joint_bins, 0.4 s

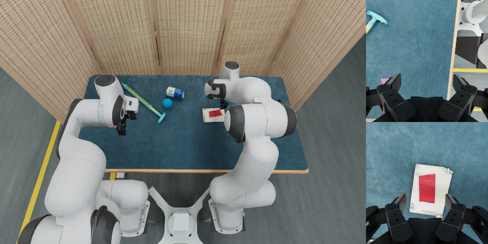R joints -4 16 3 -125 -1 140 34, 560 -265 125, -1 0 -100, -98 -17 1, 64. L joints 0 -40 0 -154 1 112 45, 323 251 305, -3 1 -100, -100 1 3, 85. Camera -135 -1 1193, 47 -2 -88, -3 -100 1

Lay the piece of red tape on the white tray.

127 128 129 128 128 128 128 192 128 128 128 128 128 128 128 255
